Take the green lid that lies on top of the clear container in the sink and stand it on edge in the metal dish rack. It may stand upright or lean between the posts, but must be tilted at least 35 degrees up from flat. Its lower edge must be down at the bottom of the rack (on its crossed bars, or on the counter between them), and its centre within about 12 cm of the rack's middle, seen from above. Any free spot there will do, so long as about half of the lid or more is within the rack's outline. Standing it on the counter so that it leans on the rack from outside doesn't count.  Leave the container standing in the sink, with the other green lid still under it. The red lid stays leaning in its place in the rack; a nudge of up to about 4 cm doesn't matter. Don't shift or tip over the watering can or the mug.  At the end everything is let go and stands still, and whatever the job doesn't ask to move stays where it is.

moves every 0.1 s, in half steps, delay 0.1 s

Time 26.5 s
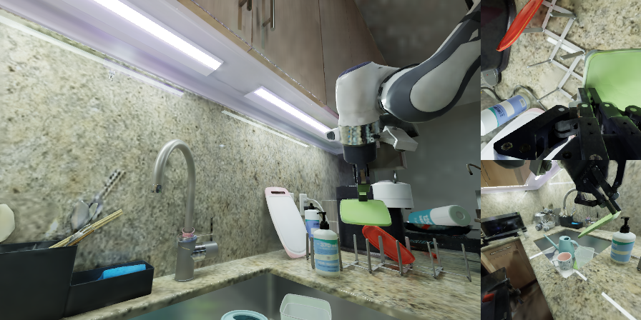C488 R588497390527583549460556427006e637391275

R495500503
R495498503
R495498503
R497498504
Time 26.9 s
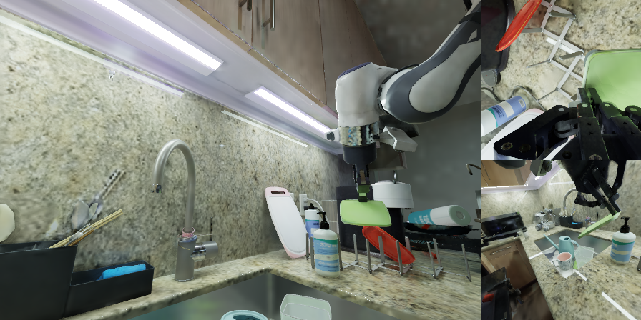C488 R587498390527583548460555427006e636392275

hold
hold
hold
hold
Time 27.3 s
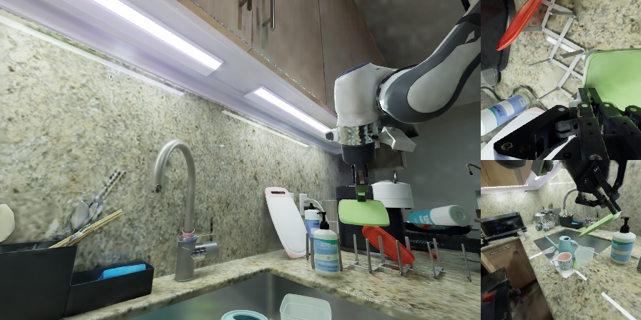C488 R587497390527583549460556427006e636392275

hold
R508496503509498497494
R511494508515496494494
R521490519528492488494
R529490523537488485494
R535494524543486484494
R537494520545484485494
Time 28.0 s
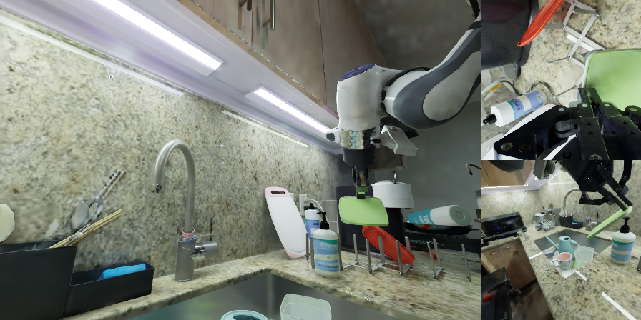C488 R590495395531572562468570436006e636392275

R538494518545484485494
R536494518545482485494
R538492518545482485494
R540492518547484483494
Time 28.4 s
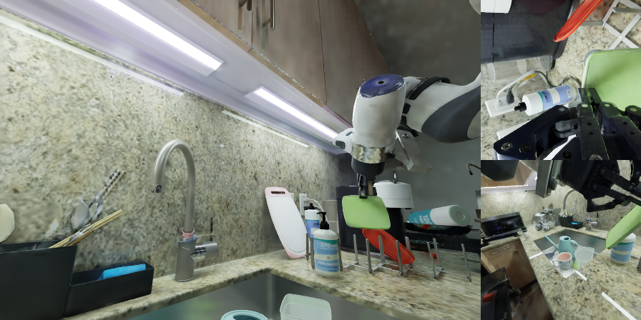C488 R595494400531552580481585451006e636392276

R538492518547486483494
R536492518547484481494
R533494519547484483494
R533496521547484483494
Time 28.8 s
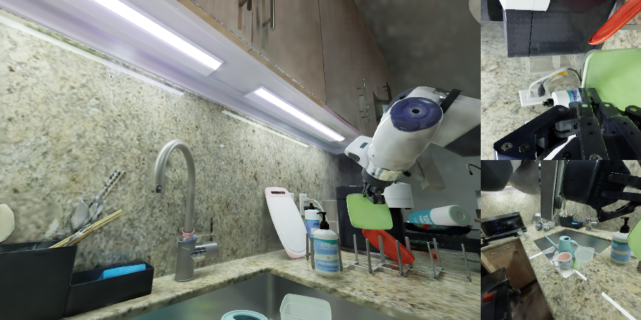C488 R601492405529529591493596472006e635392279

R533498521547482483494
R531502521547482483494
R529510521547480483494
R528516518545480483494
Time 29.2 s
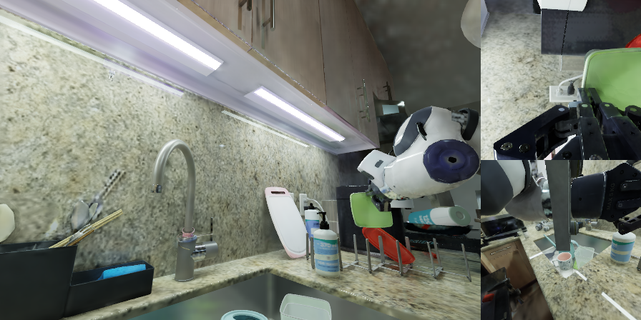C488 R607491410524503597505600496006e631395285

R527544520532484489494
R525568520517488495494
R521576519508492499494
R512582516504494501494
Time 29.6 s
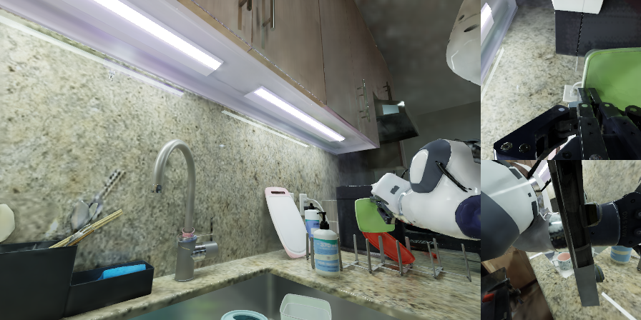C488 R612499412519489598510599509006e625401296

R502588512504494501494
R495590509504494503494
R493588505504494503494
R490582502504494503494
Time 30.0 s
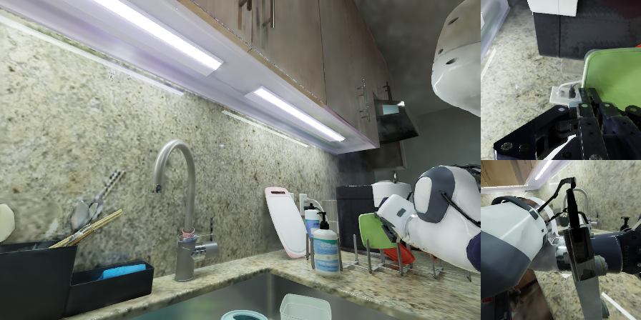C488 R613511413520489597510599509006e620408305

R488566502504494503494
R488552500504494503494
R488536500502494502494
R488524500
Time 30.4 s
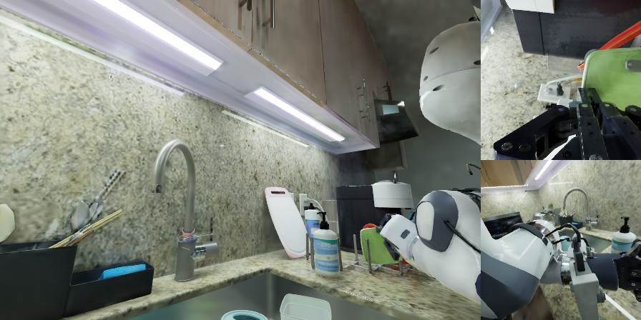C488 R613521413519489598511599509006e616414311

R490512498
R490506498
R490502497
R490502497
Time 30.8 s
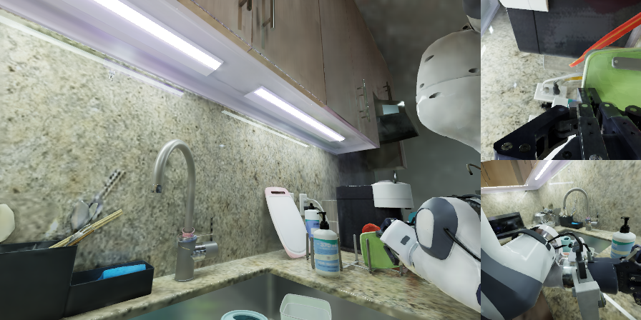C488 R613522414519489598511599509006e615416313

R492502497502496502514
R492502497502496502514
R493502495502496502513
R492500497
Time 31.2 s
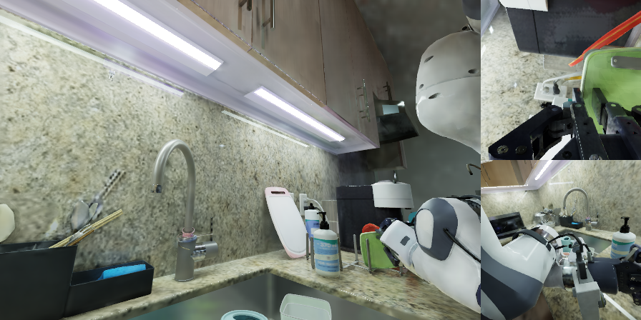C488 R612523413518489598510599510020e615416313

R494498497
R498496498
R500496500
hold
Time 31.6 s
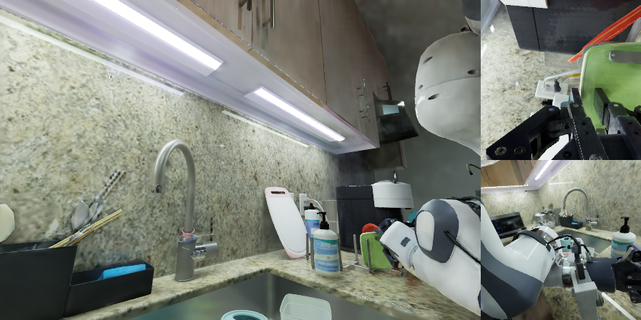C488 R611523413517488598509599510020e615417313

hold
hold
hold
R498500486
